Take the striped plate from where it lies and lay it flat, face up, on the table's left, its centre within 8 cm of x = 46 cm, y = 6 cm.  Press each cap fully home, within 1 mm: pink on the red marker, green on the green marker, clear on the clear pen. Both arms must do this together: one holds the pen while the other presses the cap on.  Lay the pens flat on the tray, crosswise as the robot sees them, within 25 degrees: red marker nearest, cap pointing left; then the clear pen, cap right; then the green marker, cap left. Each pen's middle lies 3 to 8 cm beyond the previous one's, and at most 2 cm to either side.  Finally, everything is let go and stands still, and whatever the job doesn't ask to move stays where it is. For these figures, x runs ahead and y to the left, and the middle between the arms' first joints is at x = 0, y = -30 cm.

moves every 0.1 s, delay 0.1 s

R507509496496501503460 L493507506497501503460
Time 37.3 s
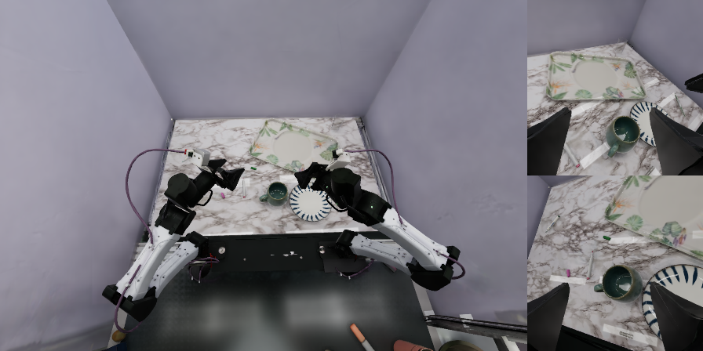C561 R540667349464533587588543520087 L474651349560493580575471441088

R514517492492502506460 L485514512495501506460
R520526487488504508460 L477521520492502510461
R523527484485504511480 L476526522490504512488
R519527482485503511485 L479524518490508513492
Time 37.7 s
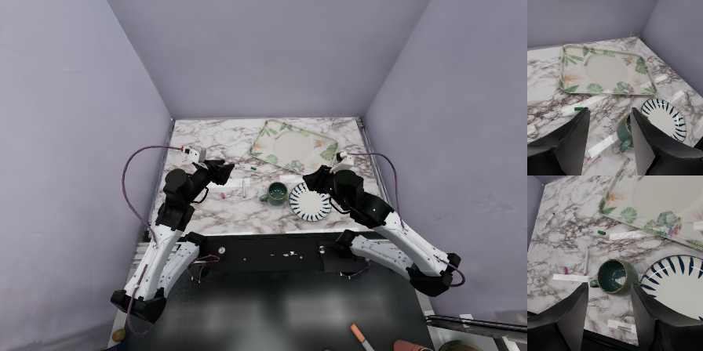C561 R545672347465537586587548514040 L467656355556501583580471447042

R518529483484503511495 L481523515491510513500
R516530482484502511500 L481521514492511513500
R516530481484501512500 L479521515492511513500
R510522485487500509500 L486514510495510510500
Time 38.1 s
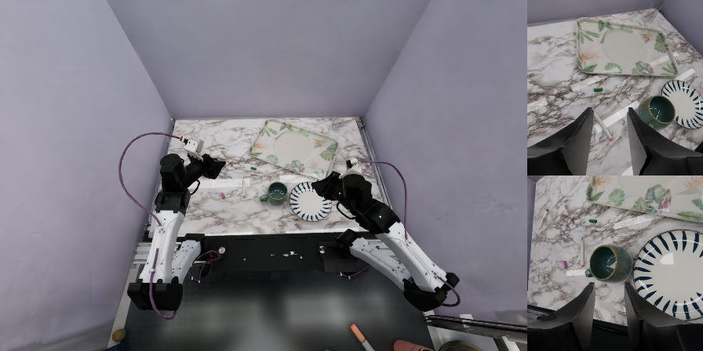C561 R553680343467546583582557501030 L458665363556519581582474449038

R508521484488499509500 L485515510494510510500
R506520483488498510500 L483516511494509511500
R512527482486499511500 L476516516494508512500
R509520485488499509500 L481512512496507510500
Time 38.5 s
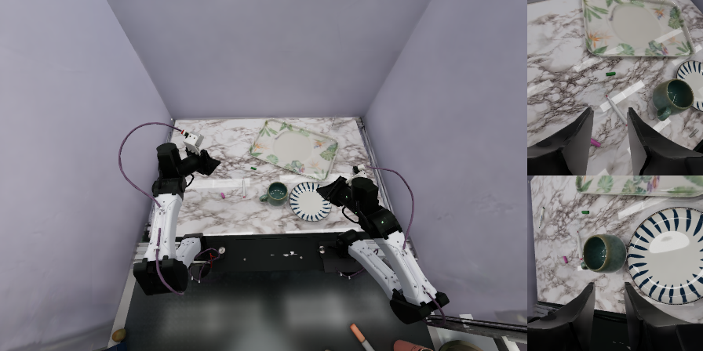C561 R558686340467551579576564491030 L452672369557533575582477448038

R506519483489496509500 L481517511494507510500
R503520481489494509500 L480517511493507510500
R509526480487496510500 L475517517493507512500
R506520482490495507500 L480515513494506509500
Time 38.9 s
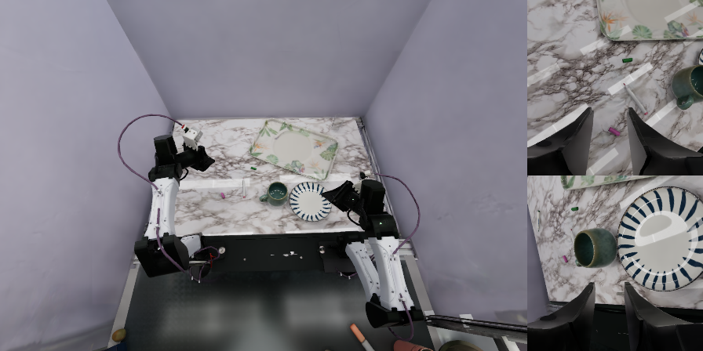C561 R565693337467558575569568477030 L444679374555545570583481448038

R502519480491492508500 L480518511493506509500
R501520480490491509500 L477517512493505510500
R508526480487494511500 L470519519492505512500
R504521483490494509500 L475517514493503510500
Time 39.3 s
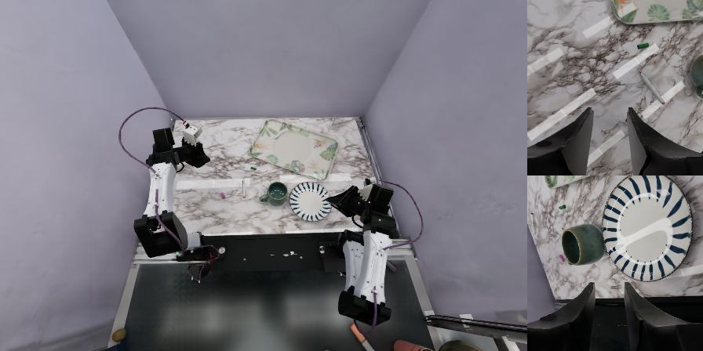C561 R570700334467564569564570467030 L438685380553556564582484445038

R501520482491493510500 L474520512492503510500
R500520481492492510500 L473520511491503511500
R505523481490496512500 L467520518491503513500
R503519485492496510500 L473518513492502510500
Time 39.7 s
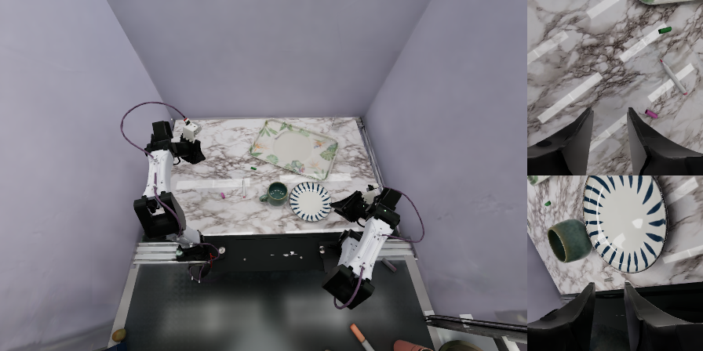C561 R575707330463569562557570456030 L431691386549566557582487444038

R500520486494495509500 L473521511491502510500
R499521489496495508500 L472520511490503511500
R503527489495498509500 L466520518490503513500
R502520492496498508500 L472518512491502510500
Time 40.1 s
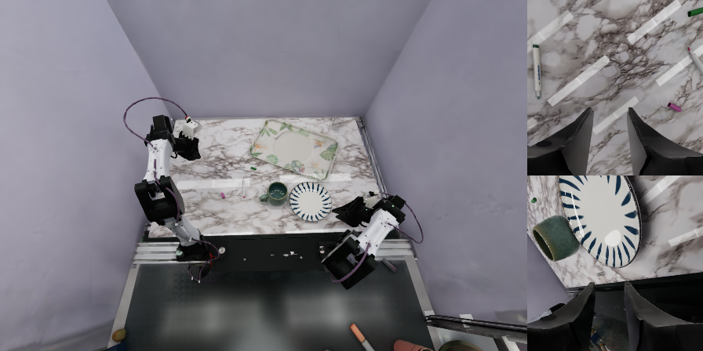C561 R578715326457572554551569449030 L423698392543575550582491444038

R499521498499497504500 L472521508490502510500
R498523504503496499500 L471520508489502510500
R496529506503497498500 L466521515489502512500
R497522506502498499500 L472518510490502509500
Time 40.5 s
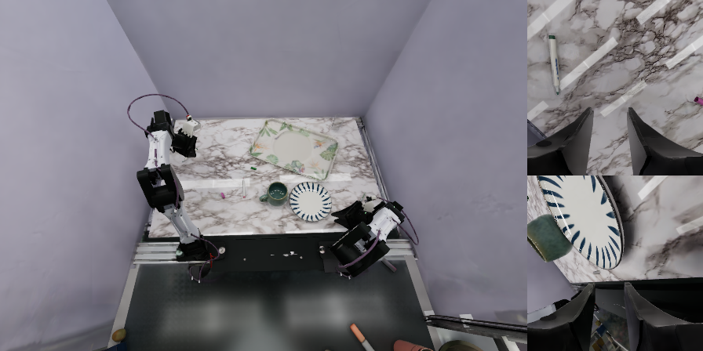C561 R578723325452572551547570446030 L416704399535583543582495442038

R500511507 L472522506489501509500
R502502506 L472522506488502510500
R500499504 L469521511488502511500
R497499501 L474519507489501509500
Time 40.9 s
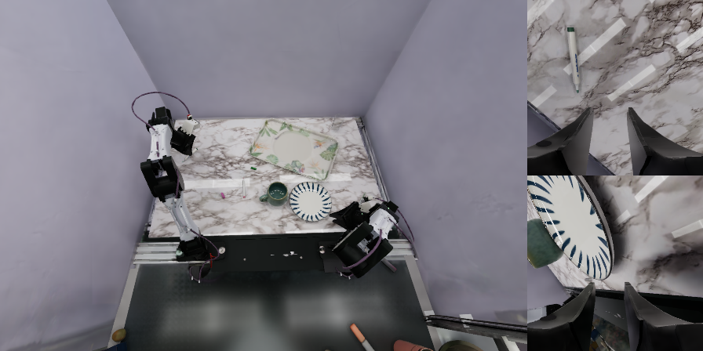C561 R578727326453572551549569448030 L408711405527589536581499441038

R496499500 L479521500489501507500
R496498500 L484518495491501505500
R497499499 L486514498493501504500
R497499499 L488513499495501503500
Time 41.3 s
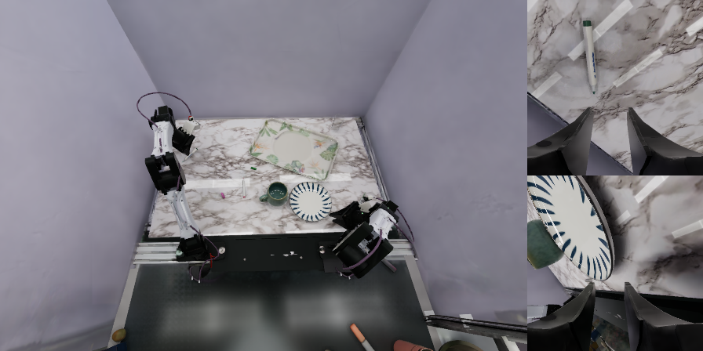C561 R578727327453572551549569447030 L403717408520594528580500440038

R498499499 L490513499495500502500
R498499500 L491511498495500501500
R498499500 L492508499496500501500
R498499500 L492507499496500501500
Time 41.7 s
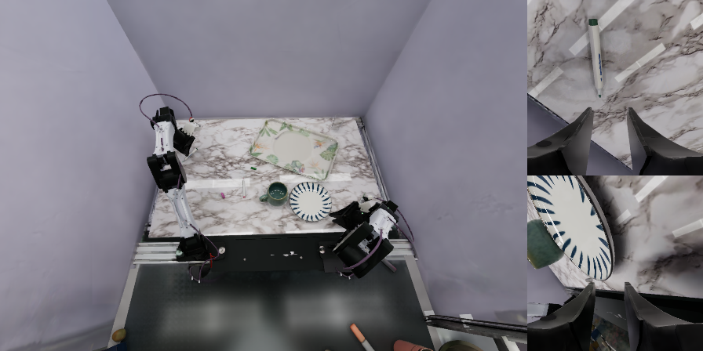C561 R578727327453572551549569447030 L401721410518595526580501440038

R498499499 L493508497496500501500
L493508497496500501500
L495506495496500500500
L496503495497500500500
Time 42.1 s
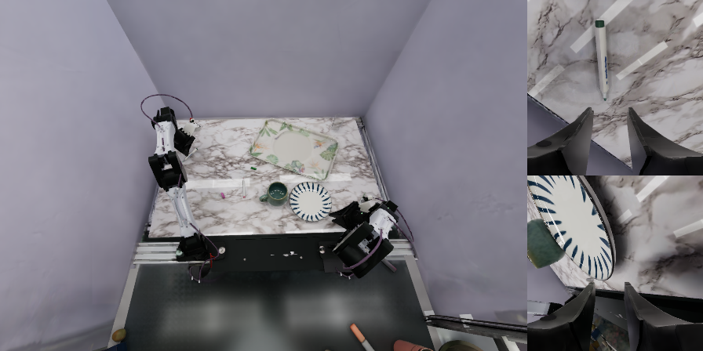C561 R578727327452571551548570448030 L399724411516596525580502440038

L497501494
L497500494
L497500494
L498500494
L498500494
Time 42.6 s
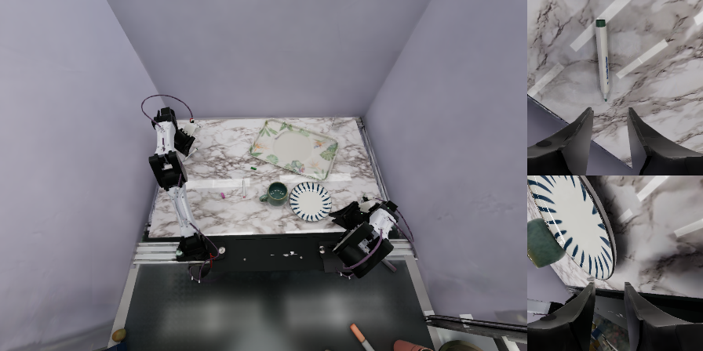C561 R578727327452571551548570447030 L399724411516596524580501440038

L498500495
L498499497
L499499499
hold
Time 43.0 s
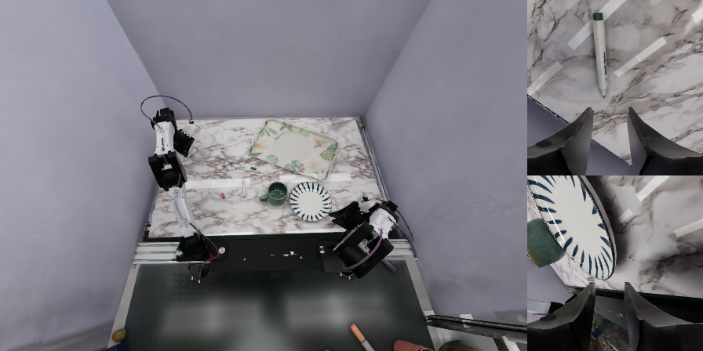C561 R578727327452571551548570447030 L398724410516596522580500440038

hold
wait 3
L499510505501500500500
L497520509502498500500
R495505506 L496527512503498500500
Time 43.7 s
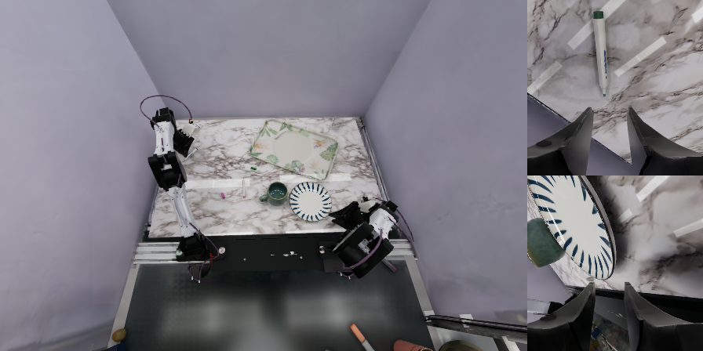C561 R578727326452571551548570448030 L398724410516596522580500440038

R490510511501501500500 L497533513503497500500
R487514516 L499532510
R491514520502503500500 L500527509501498499500
R497510522502505499500 L501520508
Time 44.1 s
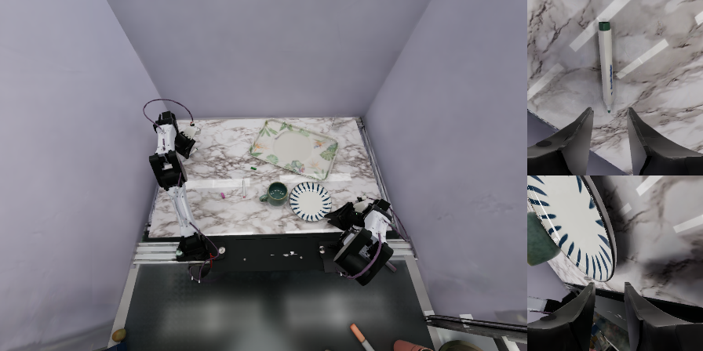C561 R573731326449571549549570449030 L397732412516596523580501440038

R501509522502506499500 L502515507500498499484
R503507520502505498500 L502511507500498500484
R504508518502505497500 L502506507501498500488
R503508516502504497500 L503504507
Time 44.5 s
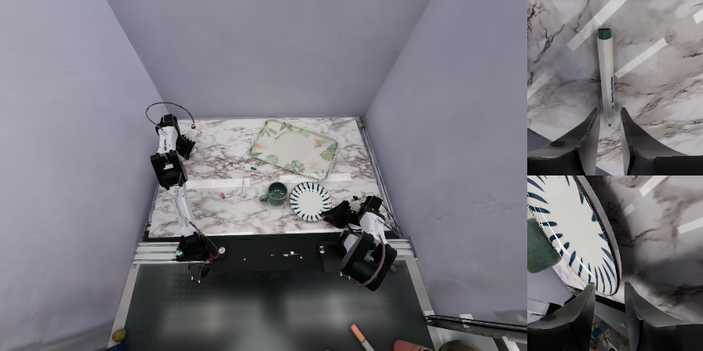C561 R570733330449570550548571449030 L397736413516596522580500440023

R504507513501504497500 L503503505
R506507511501504497482 L504505506
R508508510501503497482 L504508506500498500500
R508509507501503497487 L504509506
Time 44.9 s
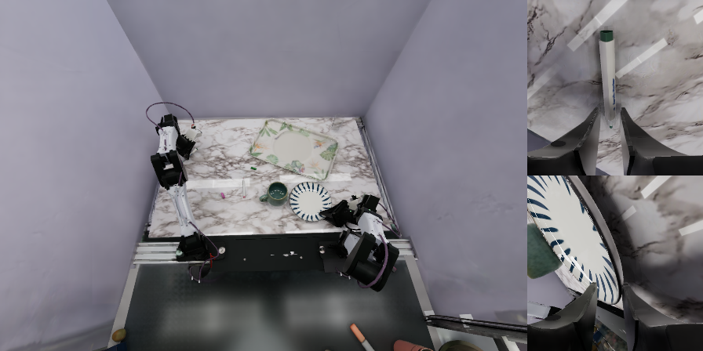C561 R569735331449570551547571448020 L397737413516596522580500440023

R507505508501502497500 L504508506
R507502509502502497500 L504505504
R506501508502502497500 L504504503
R506501508502502497500 L505504502
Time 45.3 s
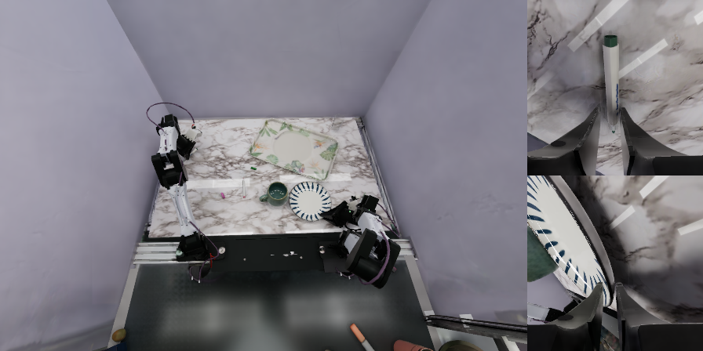C561 R570736332450570550547571448013 L397738414516596522580500440023

R506501507502502497500 L505504502
R505501506501502497500 L503504502
R504501504 L503504501
R503501502 L503504501
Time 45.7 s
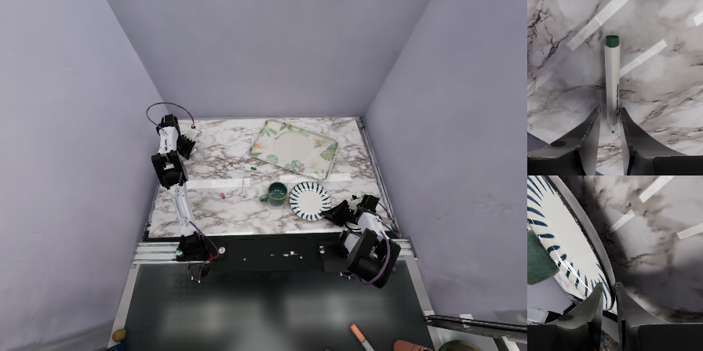C561 R571736333452570552547571448013 L397738414516596522581500442023

L503504501
L502504501
L503504501
L503504501
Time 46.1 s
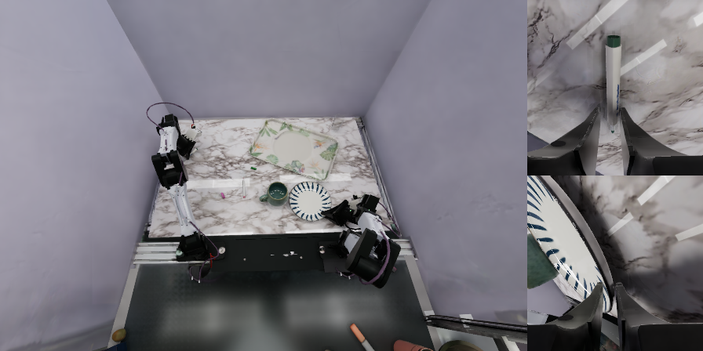C561 R571737333453571552548570448013 L397738414515596522582500443023

L503504501
L502504501
L503504501
R499499500500500501487 L503504501501502499477
R499499500500500501487 L502504501501502499477
R500500500500500500492 L502504501501502499486
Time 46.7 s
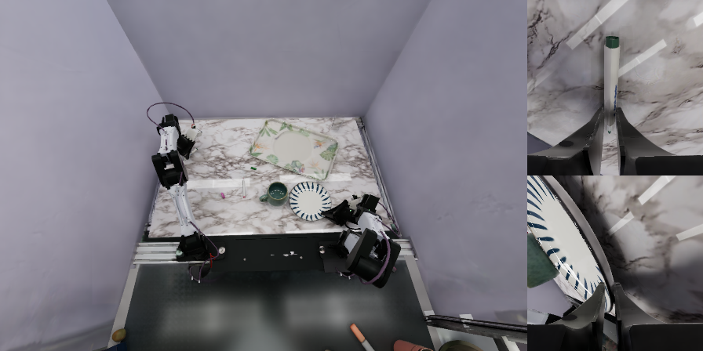C561 R571737333452571552548571448009 L397738414515596522582501443013

R500500500500500500492 L500504499500501499489
R500500500500500500492 L500504499500501499489
L500504499500501499489
R501496500502500502492 L500495499501501499490
R502491500504500504492 L499487498503501499490
R504482499506500506492 L499476497504501500490
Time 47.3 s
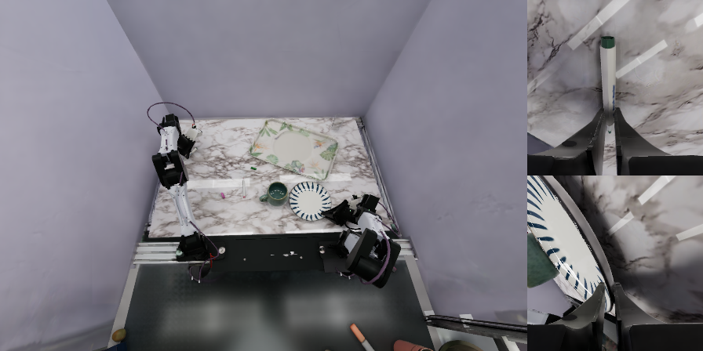C561 R571737333452570553548571448009 L397738415515596523582501443011

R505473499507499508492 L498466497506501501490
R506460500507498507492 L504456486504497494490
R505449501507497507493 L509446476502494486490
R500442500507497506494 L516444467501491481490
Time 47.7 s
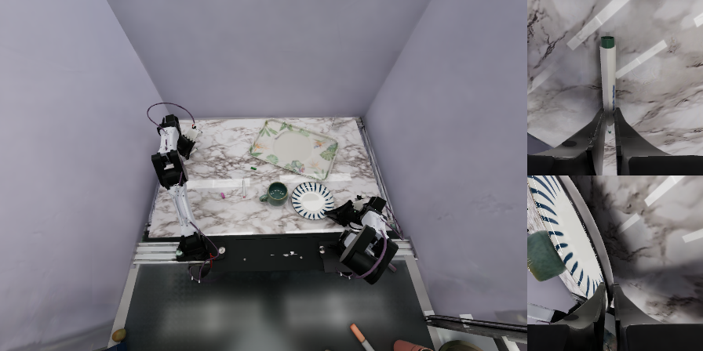C561 R575730333451568555545574449006 L399736413518596523582498443011

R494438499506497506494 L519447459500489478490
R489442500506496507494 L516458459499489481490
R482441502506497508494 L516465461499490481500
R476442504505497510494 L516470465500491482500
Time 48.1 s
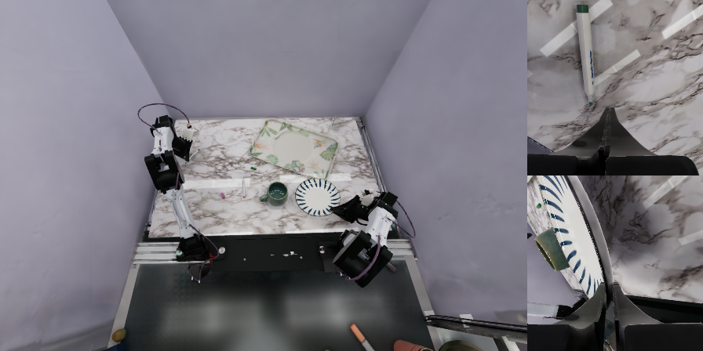C561 R577719333453568556547573451006 L404729404530593522585484450000

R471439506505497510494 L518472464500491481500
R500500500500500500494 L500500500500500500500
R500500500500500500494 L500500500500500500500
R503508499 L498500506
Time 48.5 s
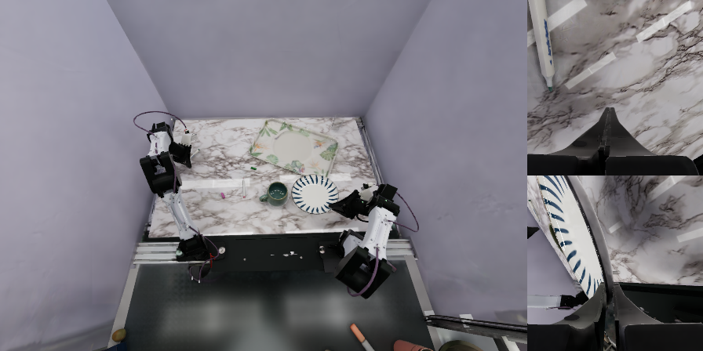C561 R573712333451569554550572452006 L407729396539590520586473457000

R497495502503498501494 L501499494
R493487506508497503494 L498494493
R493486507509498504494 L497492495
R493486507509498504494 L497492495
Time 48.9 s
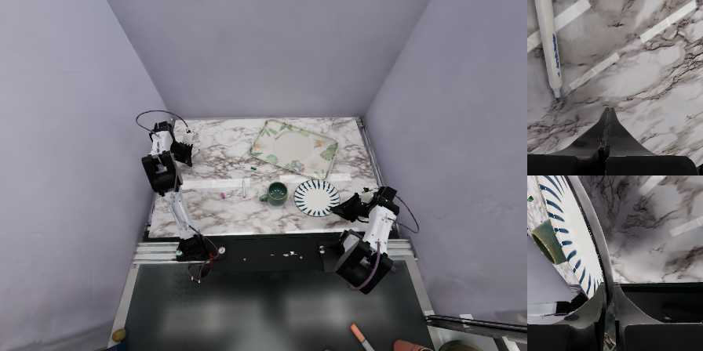C561 R575716331454574549551567447006 L408731397538590520585473455000

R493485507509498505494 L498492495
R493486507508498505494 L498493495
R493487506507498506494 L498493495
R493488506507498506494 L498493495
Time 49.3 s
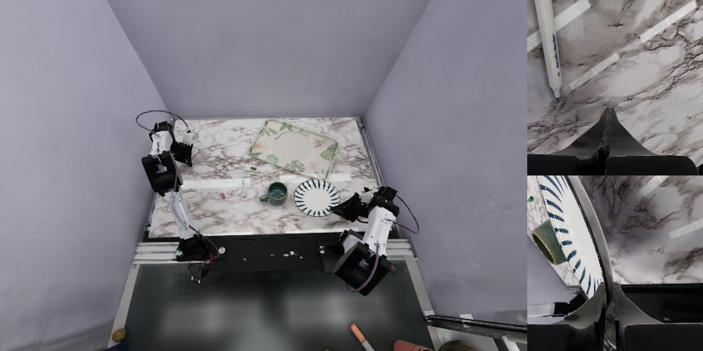C561 R575716331455574551552568448006 L408731397538590520585473456000

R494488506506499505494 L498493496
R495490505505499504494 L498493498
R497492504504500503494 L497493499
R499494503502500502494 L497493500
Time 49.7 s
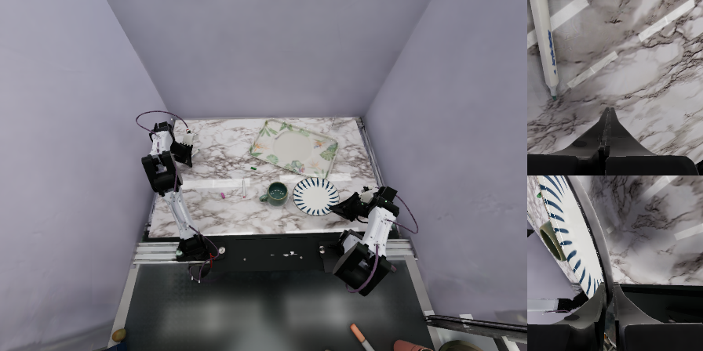C561 R574714332452570553550572451006 L408731396539590519585472456000

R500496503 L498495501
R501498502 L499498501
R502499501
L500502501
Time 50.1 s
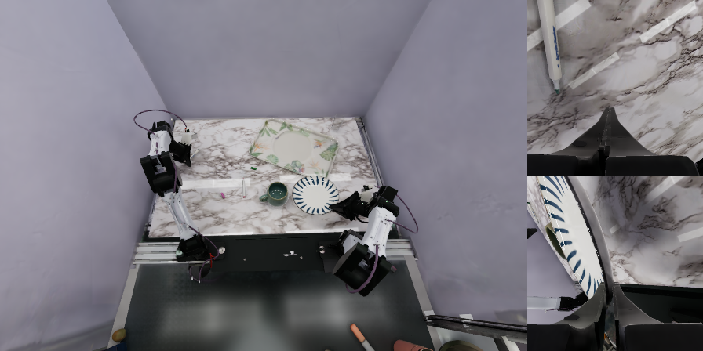C561 R573712333451568554550573453006 L407729396538590520586473456000

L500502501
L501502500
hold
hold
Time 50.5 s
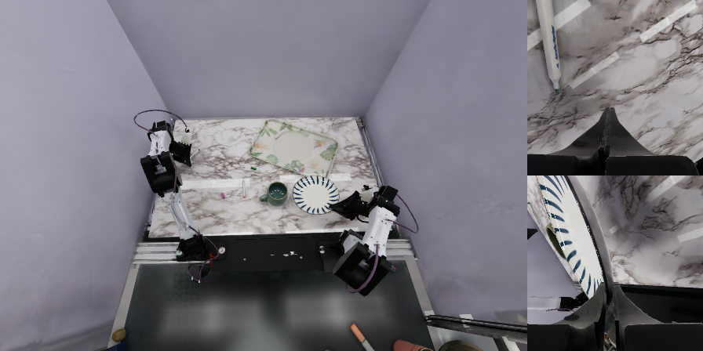C561 R574712333451568554550573453006 L407729396538590519586473456000

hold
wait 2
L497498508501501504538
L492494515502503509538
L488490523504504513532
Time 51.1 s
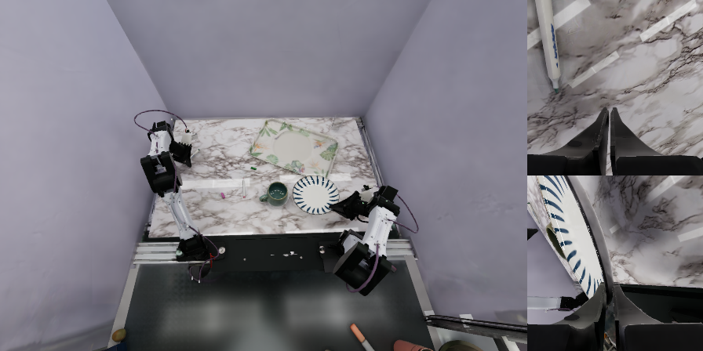C561 R574712333450568554550573453006 L407728396537591519586474456020

L487490526504505514500
L491497522501505513500
L495507513498504509500
L495511509497503507500
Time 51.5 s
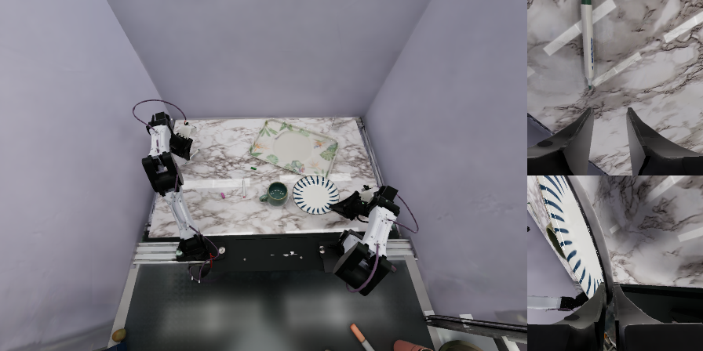C561 R574712333450568554550573453006 L403722403525593525587490451037

L494511508497502506500
L494509511499502506500
L495508513499502506500
L496509511499502506500
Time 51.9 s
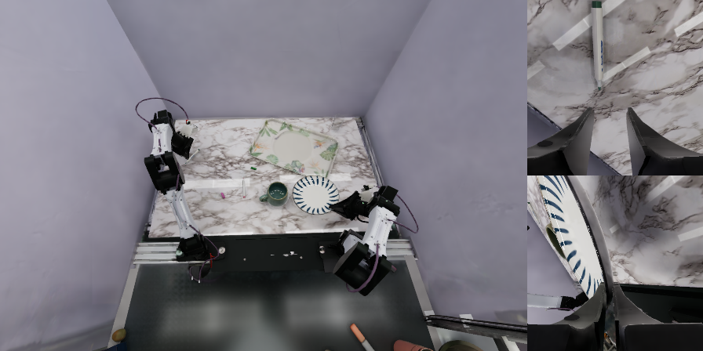C561 R573712333450568554549573453006 L401722405520595524586495450037

L496509513499502506500
L497509511499502505500
L499509509499502503500
L500510506
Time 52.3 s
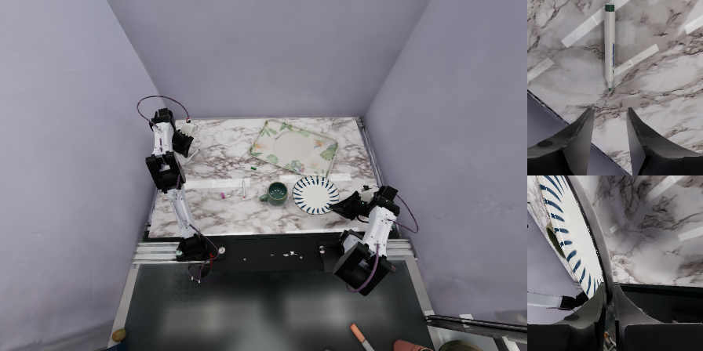C561 R573712333450568554549573453006 L399722408515596525586500449037

L501510504
L501510504
L501510504
L501510505
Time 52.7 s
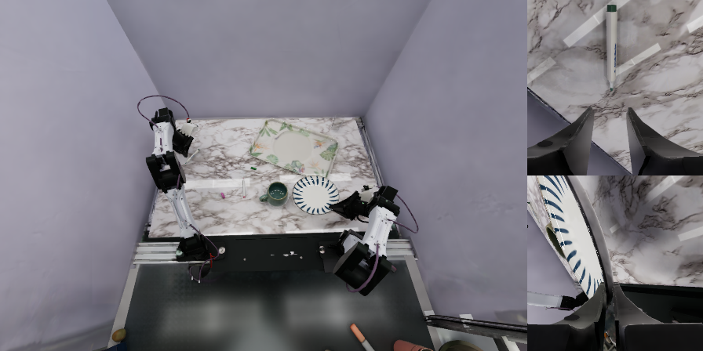C561 R573712333450568554549573453006 L399722408515596525586500448037

L501509504
L502506502
L502501500
L501498500
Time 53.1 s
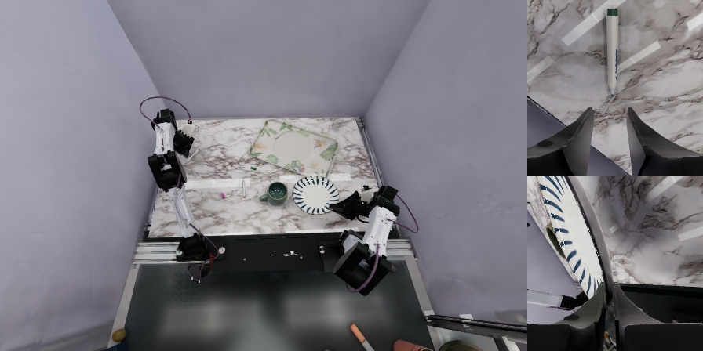C561 R573712333450568554549573453006 L399725409515596523585499448037

L500497500
L499497500
L499497500
L499498500
L500498500
L500498501
L500498501
L500498501
L502507503502500501500
L504516506503500501500
L505523508504499501500
L505521510505499502500
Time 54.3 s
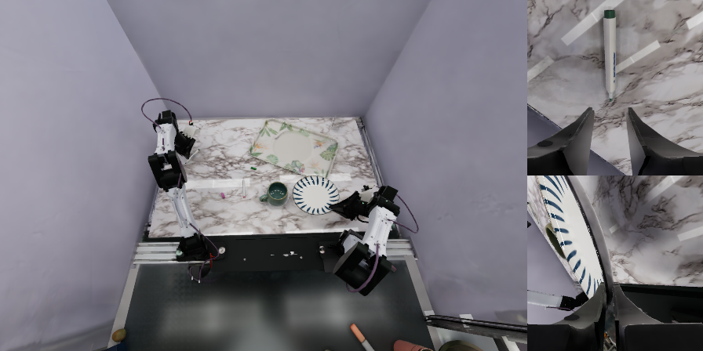C561 R574712333451568554550573453006 L400729409515596522585499447037

L502510512506499502500
L500506513505499501500
L500505511504498501500
L501507509
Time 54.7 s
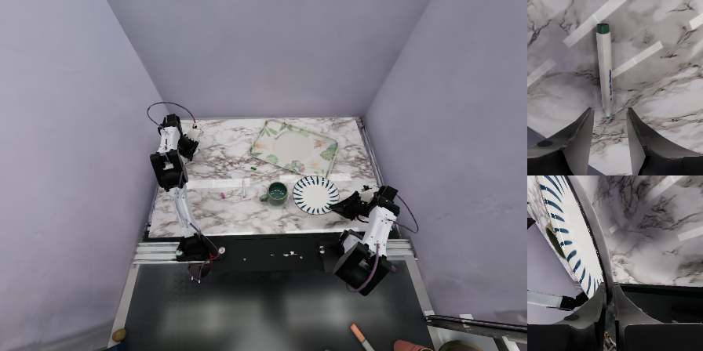C561 R574712333451568554550573453006 L401734410515596523584500446037

L501510508501498500485
L501513507500498499485
L501513505499498499489
L501516504
